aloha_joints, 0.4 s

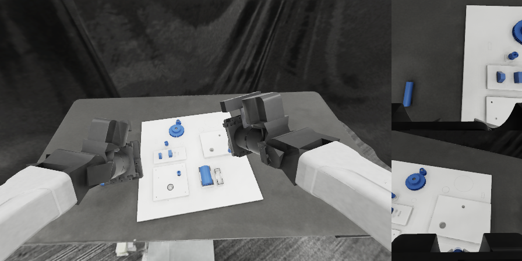R joints 16 95 70 -19 0 -1, 418 -130 115, 69 20 -70, 29 -96 0, 13. L joints -15 95 66 -31 -14 -20, 366 182 72, 53 11 -84, 16 -99 -3, 48. Camera 157 -11 544, 61 -2 -79, -6 -100 -2
[-0.257, 1.661, 1.157, -0.546, -0.245, -0.343, 0.65, 0.279, 1.663, 1.218, -0.326, -0.004, -0.011, 0.18]

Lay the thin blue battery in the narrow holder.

[-0.073, 1.584, 1.069, -0.451, -0.096, -0.144, 0.66, 0.437, 1.630, 1.181, -0.315, -0.003, -0.004, 0.00]
